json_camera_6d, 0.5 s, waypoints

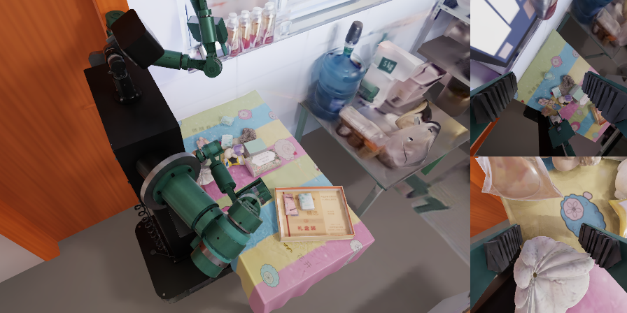R -141 47 1450, -2 17 99, 100 -5 3, 71. L -83 -473 1364, 25 46 85, 89 23 -39, 80. Camera 1230, 0 -58 -81
{"right": {"position": [-0.141, 0.047, 1.450], "rotation": [-0.057, -0.984, 0.168, 0.998, -0.052, 0.034], "gripper": 0.071}, "left": {"position": [-0.083, -0.473, 1.364], "rotation": [0.377, -0.858, 0.350, 0.891, 0.232, -0.391], "gripper": 0.080}}

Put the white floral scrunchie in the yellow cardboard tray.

{"right": {"position": [-0.134, 0.041, 1.444], "rotation": [-0.058, -0.984, 0.167, 0.998, -0.053, 0.035], "gripper": 0.068}, "left": {"position": [-0.084, -0.475, 1.365], "rotation": [0.377, -0.858, 0.349, 0.891, 0.232, -0.391], "gripper": 0.080}}
